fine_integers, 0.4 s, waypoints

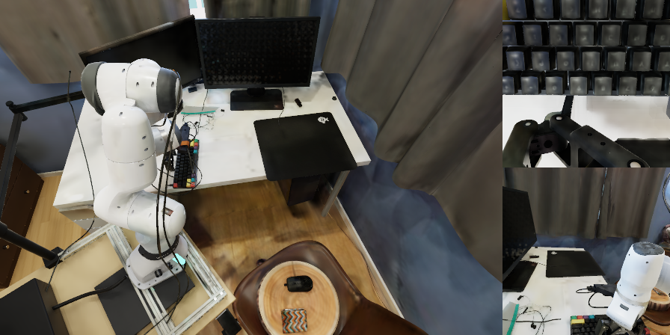R 225 370 18, 1 2 -100, -59 -80 -3, 88. Camera 26 -446 1039, 37 44 -81, 77 -64 0
22458,36998,1845,-29593,9722,-61,8820

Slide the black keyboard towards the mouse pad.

25633,33929,1657,-28969,12127,9,8785
